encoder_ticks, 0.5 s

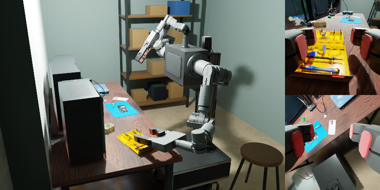R joints 141 30 -36 -116 -18 -124 -80, 182 -510 340, 57 -2 -82, -52 -78 -35, 106. L joints -107 -71 51 -70 -81 114 89, 438 324 62, 32 -92 -22, -95 -32 -2, 106. Camera 935 1680 852, -32 -88 -34, -94 34 0
3654,2393,1640,732,1838,641,1142,106,834,1240,2626,1256,1122,3341,3065,106

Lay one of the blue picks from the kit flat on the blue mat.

3654,2393,1640,732,1838,641,1142,106,803,1260,2654,1337,1130,3323,3122,106
